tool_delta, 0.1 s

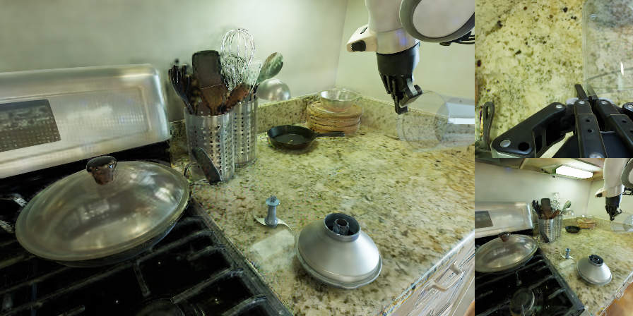R 385 199 624, 42 87 24, 9 23 -97, 5. Camera 381, -1 47 89, 100 1 0

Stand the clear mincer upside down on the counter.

R498488528505528502495
